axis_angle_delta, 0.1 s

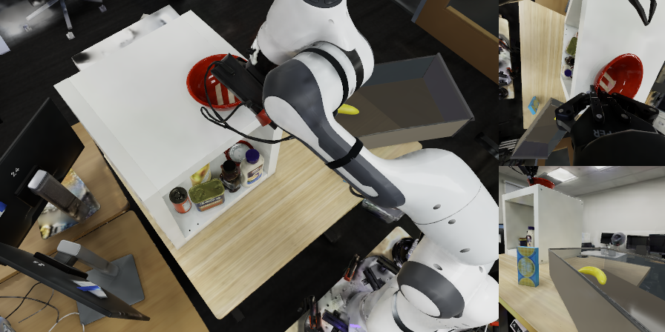R 560 57 458, 34 8 -94, 92 18 35, 7. Camera 189 366 1078, 34 -30 -89, -64 -76 1

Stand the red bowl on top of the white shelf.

position: -1.2 -0.3 -0.2; rotation: -0.38 -0.73 -0.56 1.8; gripper: 0.0
